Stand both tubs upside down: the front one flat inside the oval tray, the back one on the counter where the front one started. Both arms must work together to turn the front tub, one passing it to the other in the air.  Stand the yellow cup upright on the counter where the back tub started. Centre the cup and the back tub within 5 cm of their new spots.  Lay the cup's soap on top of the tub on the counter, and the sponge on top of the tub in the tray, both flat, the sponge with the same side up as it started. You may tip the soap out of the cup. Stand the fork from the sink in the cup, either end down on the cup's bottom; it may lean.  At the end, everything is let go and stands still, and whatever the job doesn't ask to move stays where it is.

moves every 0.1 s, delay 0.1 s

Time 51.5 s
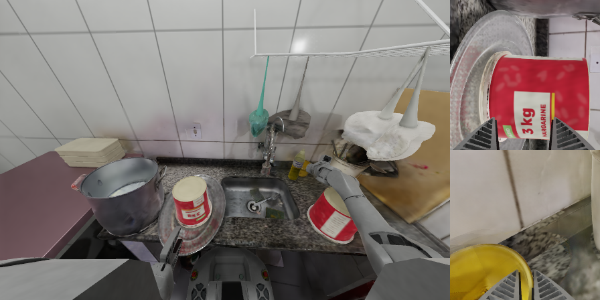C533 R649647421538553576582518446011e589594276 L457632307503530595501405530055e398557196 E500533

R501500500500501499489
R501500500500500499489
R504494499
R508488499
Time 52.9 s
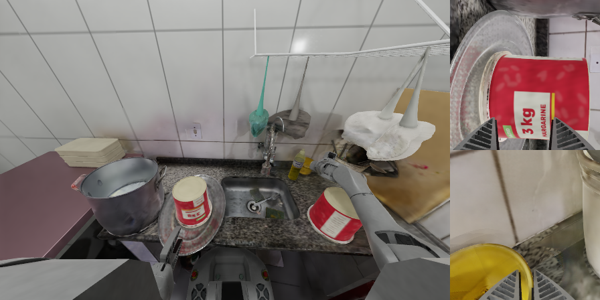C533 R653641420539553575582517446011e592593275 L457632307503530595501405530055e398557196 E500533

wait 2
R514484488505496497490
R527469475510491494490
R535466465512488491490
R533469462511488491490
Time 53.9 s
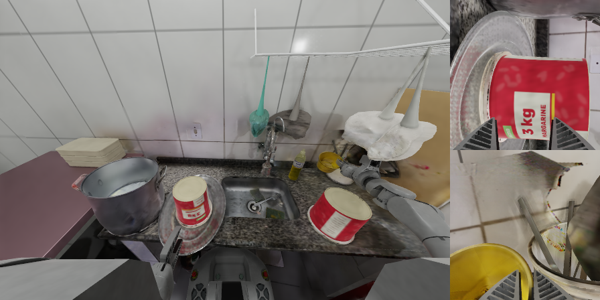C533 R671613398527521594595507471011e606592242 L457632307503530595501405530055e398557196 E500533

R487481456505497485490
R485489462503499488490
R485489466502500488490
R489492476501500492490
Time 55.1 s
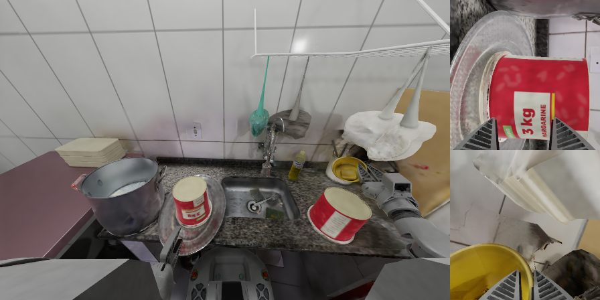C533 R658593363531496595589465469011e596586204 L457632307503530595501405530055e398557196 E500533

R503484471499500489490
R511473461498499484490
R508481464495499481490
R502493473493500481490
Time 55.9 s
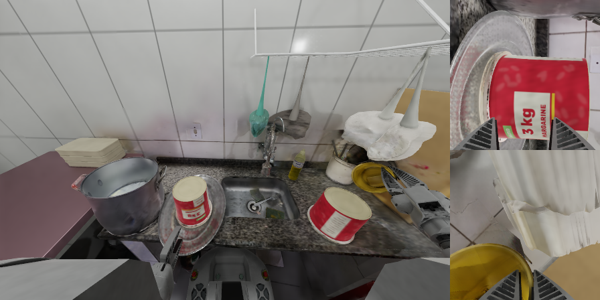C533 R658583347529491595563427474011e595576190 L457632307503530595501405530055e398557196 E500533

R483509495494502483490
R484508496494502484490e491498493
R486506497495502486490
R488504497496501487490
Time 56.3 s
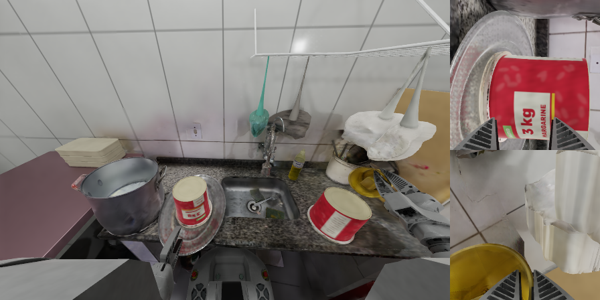C533 R651586345529491595540411480011e592574187 L457632307503530595501405530055e398557196 E500533

R488504498495501488490
R488504498495501488490
R488502498496501488490
R489502498496501488490
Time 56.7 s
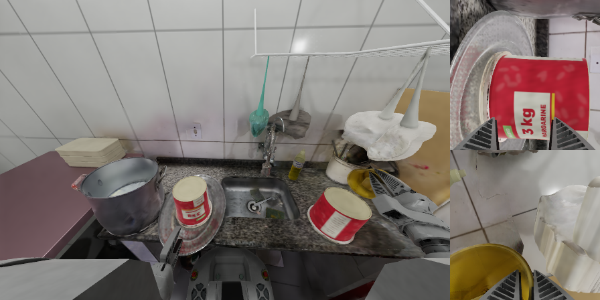C533 R647586345529491595523404484011e591573185 L457632307503530595501405530055e398557196 E500533

R488503499496502488490
R488503499496502488490
R489502499496501488490
R489503499495501488490
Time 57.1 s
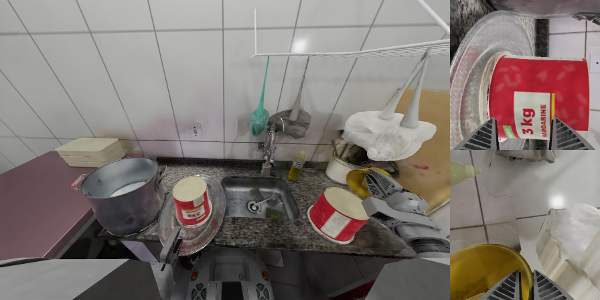C533 R643586345529491595508401488011e589572184 L457632307503530595501405530055e398557196 E500533

R489504499496501489490
R490504499496501490490
R492503499497501492490
R495503499498500496490
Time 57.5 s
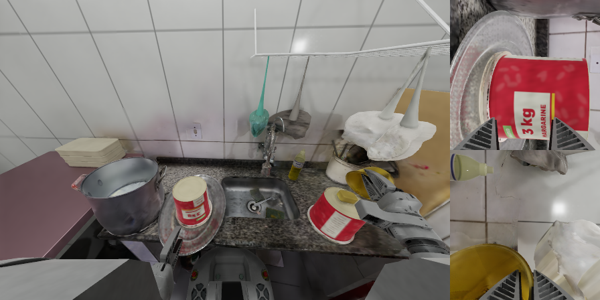C533 R639586345529491595491401493011e589571183 L457632307503530595501405530055e398557196 E500533

R495504500498500497490
R494504500498500495490
R493504500498500495490
R494503499497500495490
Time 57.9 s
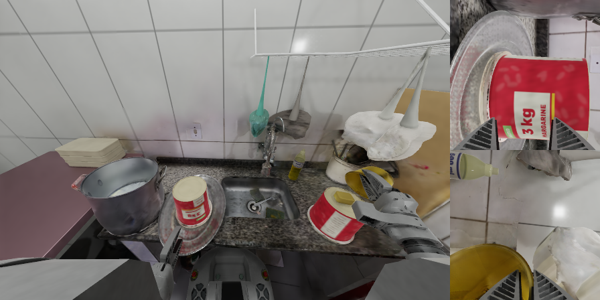C533 R637586345529491595485401495011e589570183 L457632307503530595501405530055e398557196 E500533

R495503499497500496490
R496504499
R498504500
R498504500
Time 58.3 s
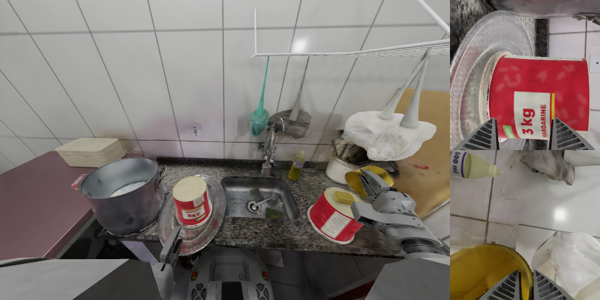C533 R636586345529492595481402497011e589570182 L457632307503530595501405530055e398557196 E500533

R499504500
R499504499
R499503499
R499503500
R500502500
hold
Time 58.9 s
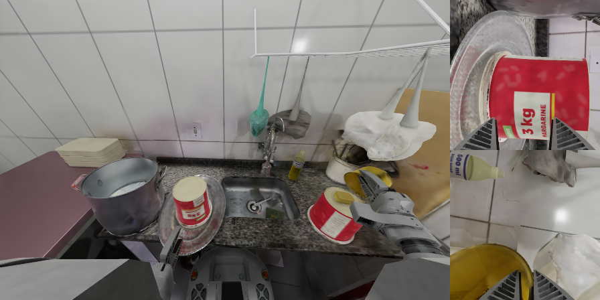C533 R635587345528492596481402497011e589570182 L457632307503530595501405530055e398557196 E500533

hold
hold
R511495500503500507490
R521491501505499515490
R524487503506498518490
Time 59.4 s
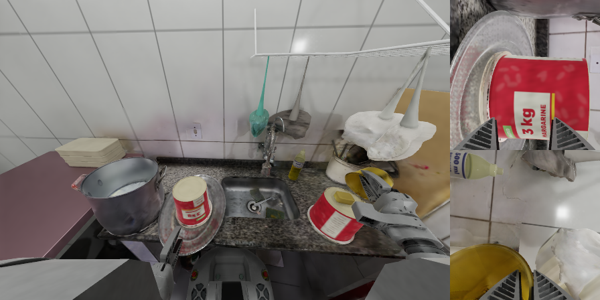C533 R640586345529493595492400495011e590570183 L457632307503530595501405530055e398557196 E500533

R523488503506498518490
R525492506506499518490
R527496510505500518490
R528502515502503516490
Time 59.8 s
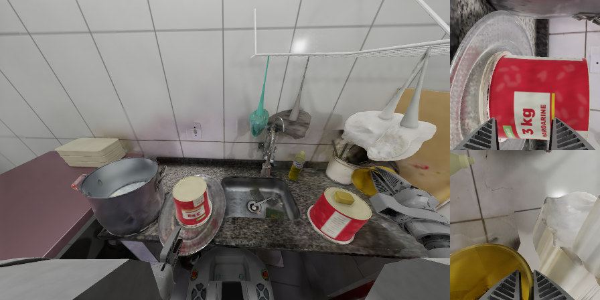C533 R651584347531494595519403488011e593572186 L457632307503530595501405530055e398557196 E500533

R527507519500504514490
R525507517500504511490
R524510519500505510490
R523514522499505510490
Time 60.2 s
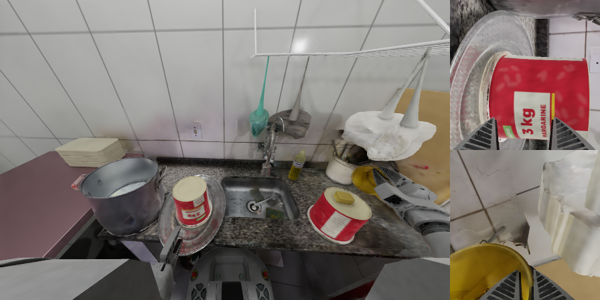C533 R662589353537502593535407488011e596578194 L457632307503530595501405530055e398557196 E500533

R521517524498505511490
R517518526498503513490
R512519528498502514490
R509516525498501512490
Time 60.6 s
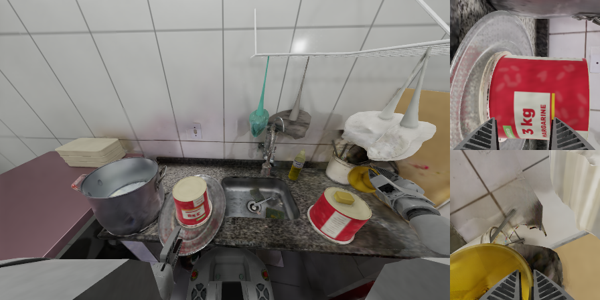C533 R669599363541513590550414490011e600584205 L457632307503530595501405530055e398557196 E500533

R506516526499500512490
R504520528499500514490
R503516524499500512490
R502514524499499512490
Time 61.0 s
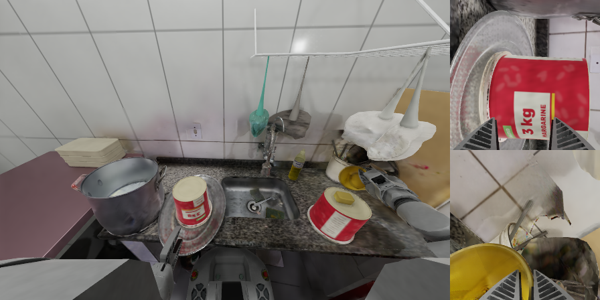C533 R670607372538523590565424492011e603588216 L457632307503530595501405530055e398557196 E500533

R500519527498498515490
R500514523499499512490
R499513523499499512490
R496520526498498516490
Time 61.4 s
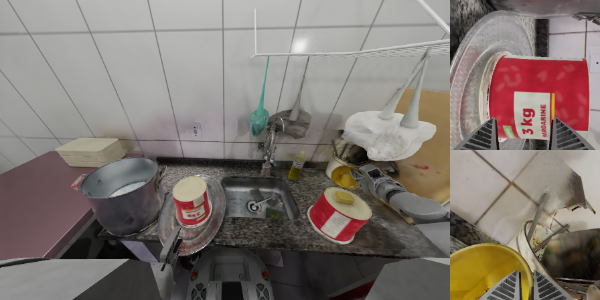C533 R670615380532531590576436495011e605590225 L457632307503530595501405530055e398557196 E500533

R499513520499499512490
R498511520500499512490
R493518522498498516490
R492519522498497519490
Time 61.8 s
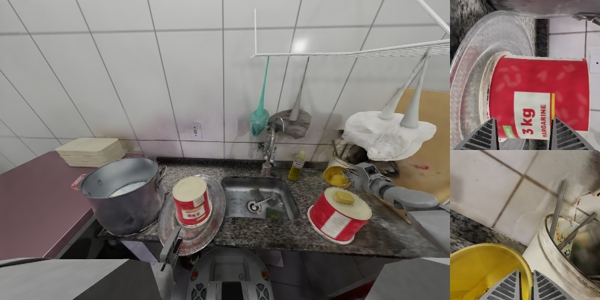C533 R667625388521541589589455500011e608591237 L457632307503530595501405530055e398557196 E500533

R492515520498497519490
R489513515497498519490
R487510512497498518490
R484509506497497518490
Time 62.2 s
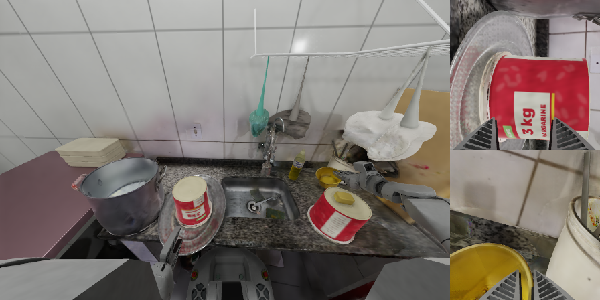C533 R663632393507548587597477505011e609590247 L457632307503530595501405530055e398557196 E500533

R482508501497497519490
R481507498497497519490
R481508497496497519490
R489504499498498511490
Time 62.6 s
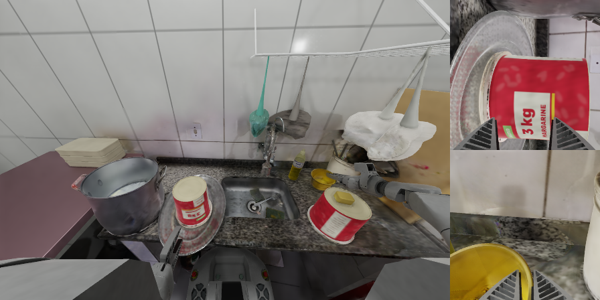C533 R655637392489553584599504510011e611588254 L457632307503530595501405530055e398557196 E500533

R495505501499499506490
R493509501500499505490
R494509501500499505490
R495504502500499504490
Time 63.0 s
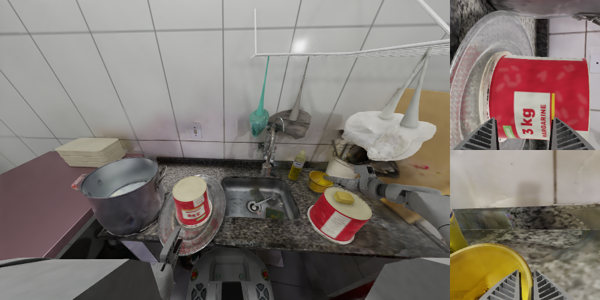C533 R652641391483554582598515511011e611587257 L457632307503530595501405530055e398557196 E500533

R498502503
R500502503
R500504502
R499504502
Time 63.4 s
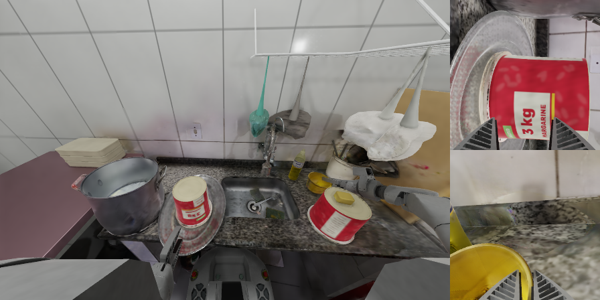C533 R651644391481554582598517512011e611587259 L457632307503530595501405530055e398557196 E500533

R498503502
R499503502
R499503502
R499502502
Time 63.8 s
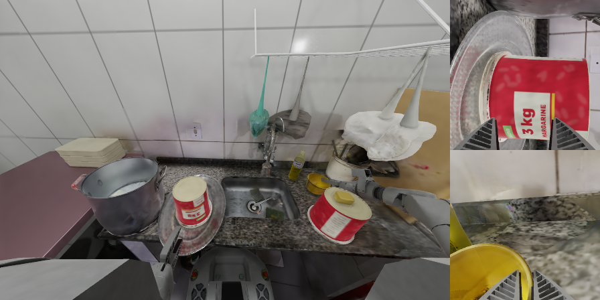C533 R651646391481554582598517512011e611587260 L457632307503530595501405530055e398557196 E500533

R499500502
R499499502
R499499502
R499499502
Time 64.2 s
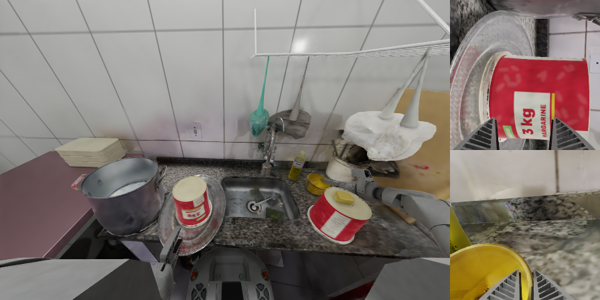C533 R651646392481554582598517512011e610587260 L457632307503530595501405530055e398557196 E500533

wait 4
R500500500501500500522
R500500500501500500522
R500500499500500500519
hold
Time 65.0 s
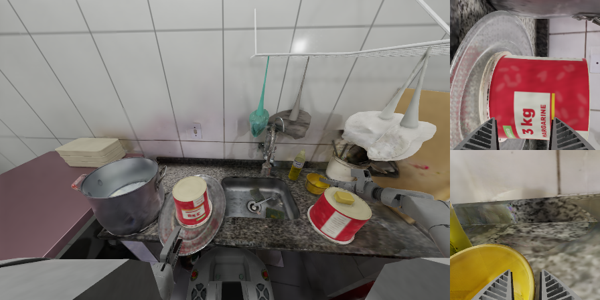C533 R651646392480553583598517512029e610587260 L457632307503530595501405530055e398557196 E500533

hold
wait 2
R502485495
R503472490
R496466494502500495512
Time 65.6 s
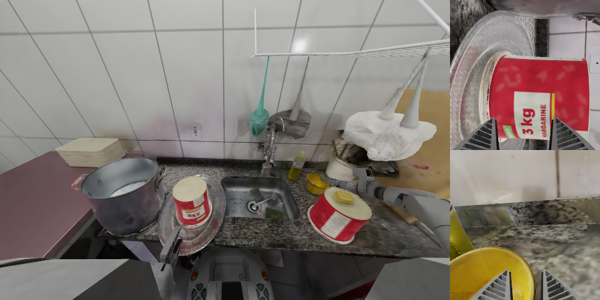C533 R652640390480553583598517512030e611587257 L457632307503530595501405530055e398557196 E500533

R489467500503501490512
R480471510505501486524
R475475517506501483519
R470478518506500482527
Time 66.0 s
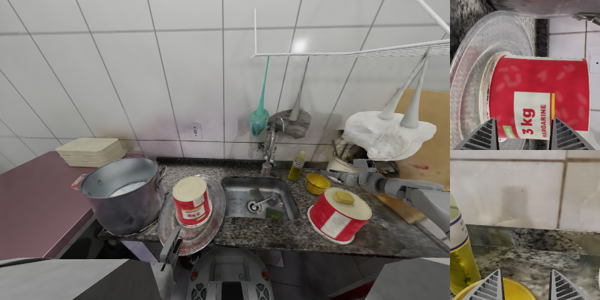C533 R648628393491550586599500511052e610589249 L457632307503530595501405530055e398557196 E500533

R464480516505498482519
R462489507502496485521
R460496500499494487514
R463501497497494489508
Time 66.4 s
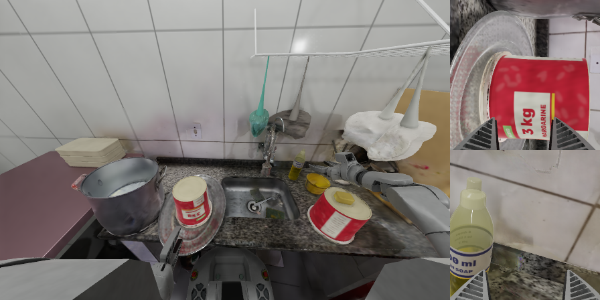C533 R635621398499546589596476513081e607592244 L457632307503530595501405530055e398557196 E500533

R464503494495493491507
R465506491494493492506
R465508490494493491500
R476506493496495494500
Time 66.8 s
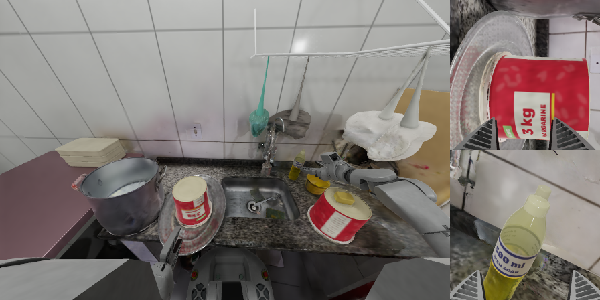C533 R620622396497552585591465524089e609590241 L457632307503530595501405530055e398557196 E500533

R476507491495495495500
R471511488493493495500
R465512487493492494500
R477508491495495495500
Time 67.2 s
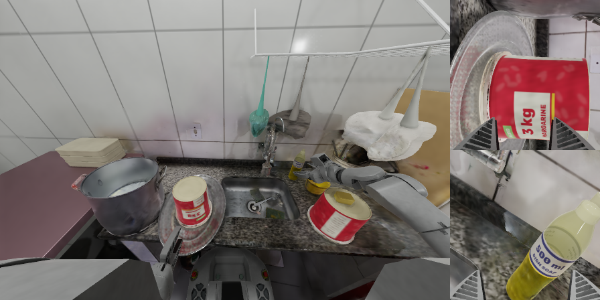C533 R608626391494560580584460536089e612587240 L457632307503530595501405530055e398557196 E500533

R478508490495494496500
R474510489493493495500
R468512486492492495500
R479505492495495497500
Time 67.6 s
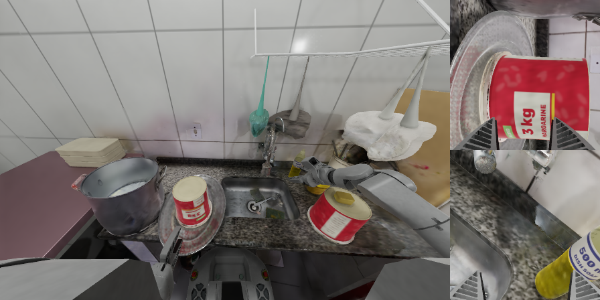C533 R599631386492566574579459546089e615585242 L457632307503530595501405530055e398557196 E500533

R479508492494494497500
R473514488492492496500
R470514487492491495500
R473515487491491495500
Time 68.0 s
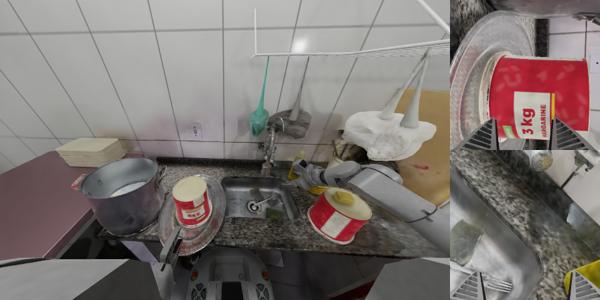C533 R588637380488575565570460559089e619581247 L457632307503530595501405530055e398557196 E500533

R475517486490491496500
R480513490492492496500
R484517490491492497500
R487522489490491497500
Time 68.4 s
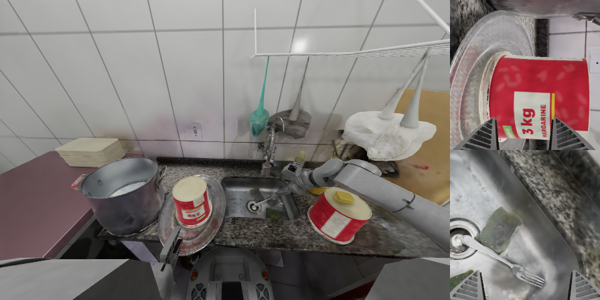C533 R577647372485585551560467573089e621577255 L457632307503530595501405530055e398557196 E500533

R492517493492492497500
R496518496492492498500
R499524493490492499500
R501521496492493499500
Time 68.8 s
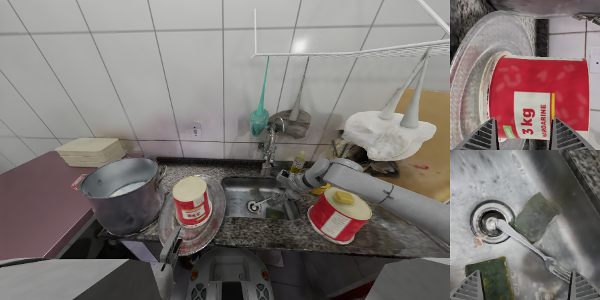C533 R574657367482591537551476583089e622575261 L457632307503530595501405530055e398557196 E500533

R503522497492493499500
R504527494491493500500
R504524497492494500500
R502513500495496500500
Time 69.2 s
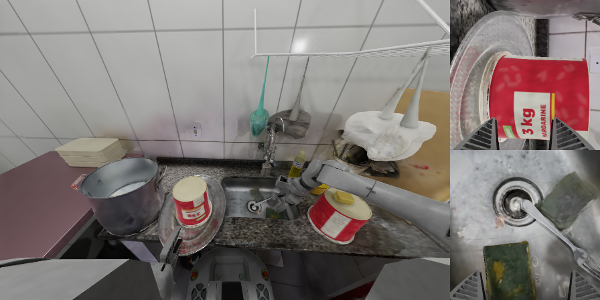C533 R576670361481596521541489590089e621574267 L457632307503530595501405530055e398557196 E500533

R500510501496496500500
R501514498496496500500
R500514498496497501500
R500511498496497501500
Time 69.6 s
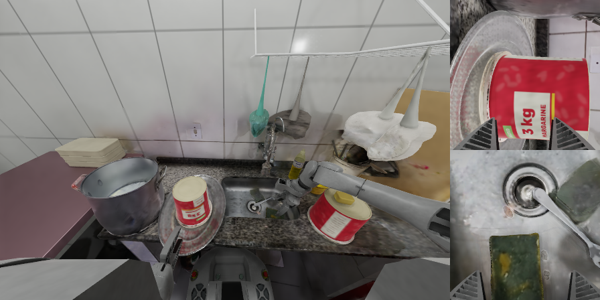C533 R577674360480597514537494593089e619575270 L457632307503530595501405530055e398557196 E500533

R499508499497497500500
R499506500498498500500
R499505500498498500500
R499505499
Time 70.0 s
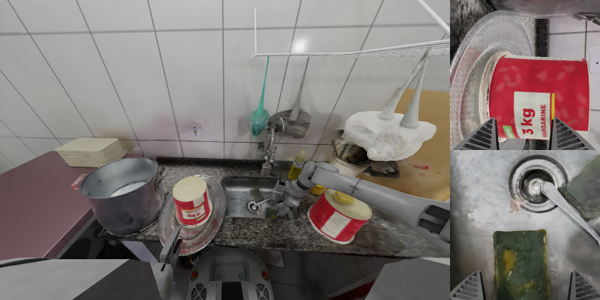C533 R578678359480598509534499594089e617576273 L457632307503530595501405530055e398557196 E500533

R499504500499499500500
R499505499498498500500
R499505499e500496507
R499503501e502495505
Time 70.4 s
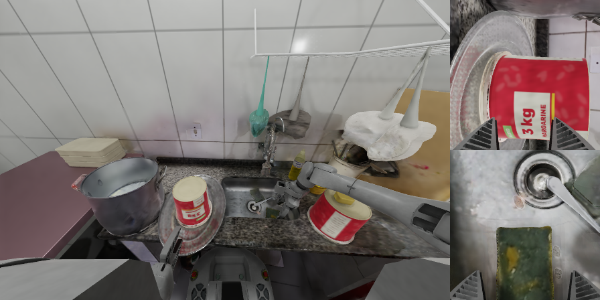C533 R577680358480598506533501595089e616577274 L457632307503530595501405530055e398557196 E500533

R501499504
R500499503
hold
hold
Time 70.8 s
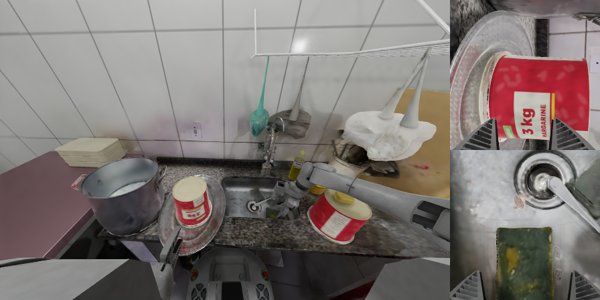C533 R578680358480598506532500595089e616576275 L457632307503530595501405530055e398557196 E500533

R498512500499499501500
R496523500
R495524501500498500500
R495520501
R495517501
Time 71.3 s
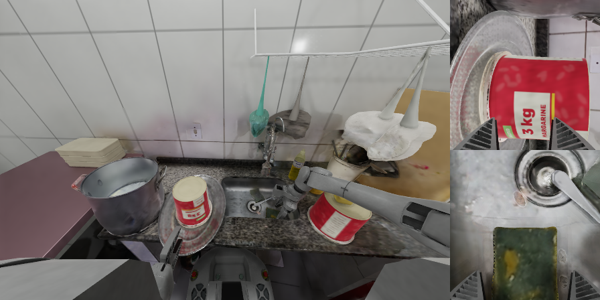C533 R577688358479598505531501595089e613578276 L457632307503530595501405530055e398557196 E500533

R496515501
R497509500500500500461
R498504500500500500461
R499502500500500500479
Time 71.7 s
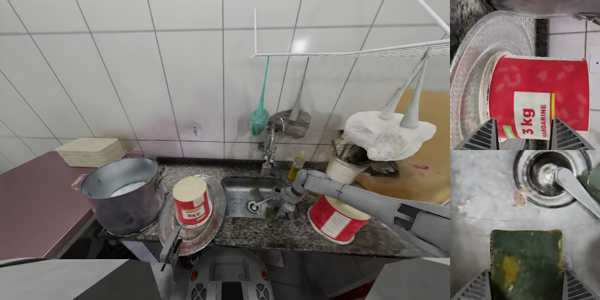C533 R575692359479598506531501595066e611580276 L457632307503530595501405530055e398557196 E500533

R500501499500500500486
R500501499500500500486
R500501499500500500486
R501493499
R502485499
R503481500
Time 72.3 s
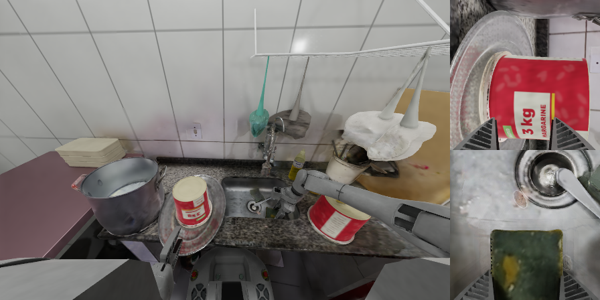C533 R576690358479598506530501595066e612580276 L457632307503530595501405530055e398557196 E500533

R503481499
R502487501
R502493502
R501497501
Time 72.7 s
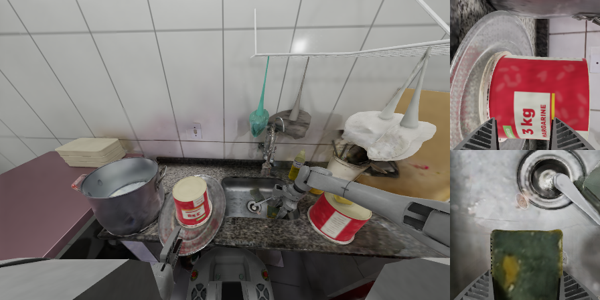C533 R576686358479598505530501595066e614578276 L457632307503530595501405530055e398557196 E500533

R500497501
R500498501
R500498501
R500498501
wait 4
R482485501506502503490
R464470501511505507490
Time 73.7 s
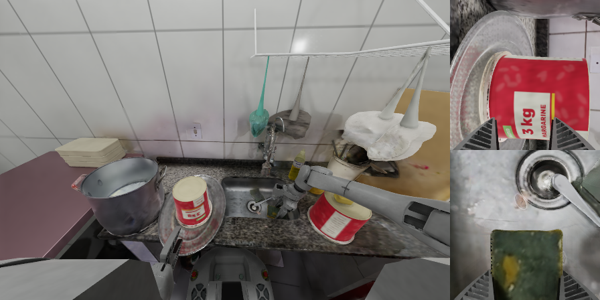C533 R575683359478597508532500595066e615577274 L457632307503530595501405530055e398557196 E500533

R458469493512505508490
R460472489511505507490
R459472488511505507490
R458472489511505507490
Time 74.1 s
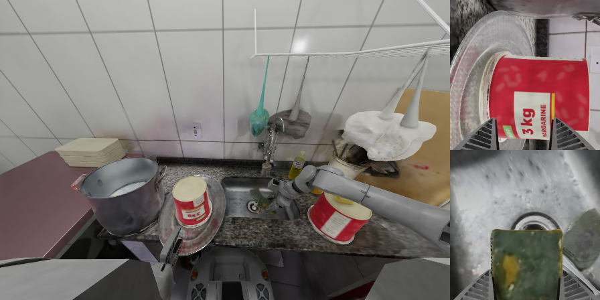C533 R558667362468591528540486591066e620576265 L457632307503530595501405530055e398557196 E500533

R457473487508503507490
R455472487506501507490
R455469491504499507490e489514492
R454467492503497507490e487514501
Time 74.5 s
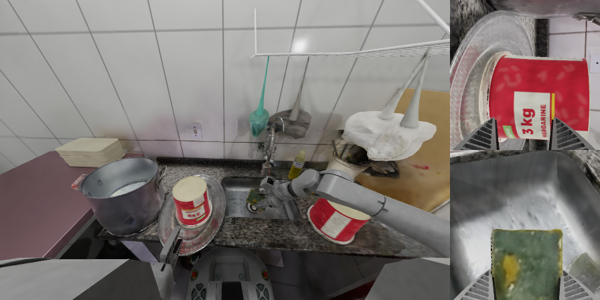C533 R539652359460582540545479587066e619579259 L457632307503530595501405530055e398557196 E500533

R455465493500495506490
R455462494498493505490
R456459496496490505490
R456457497495488505490
